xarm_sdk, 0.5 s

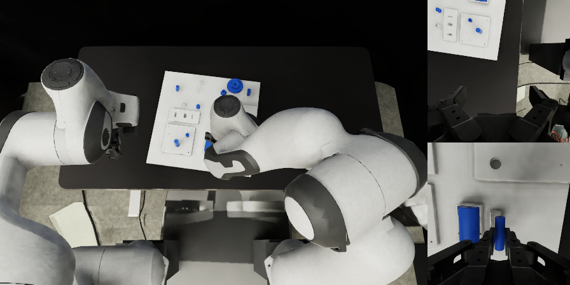R 390 -26 63, 0 0 -100, -13 -99 0, 14. L 329 255 327, 0 -1 -100, -100 -2 0, 85. Camera 62 6 1108, 31 0 -95, 0 -100 0
right.set_servo_cartesian([389.7, -25.5, 63.3, -180.0, -0.2, -7.4])
right.set_gripper_position(136)
left.set_servo_cartesian([329.1, 254.6, 327.5, -179.8, -0.3, -89.1])
left.set_gripper_position(849)

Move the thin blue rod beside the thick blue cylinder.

right.set_servo_cartesian([391.9, -18.2, 56.1, -180.0, -0.3, -7.8])
right.set_gripper_position(0)
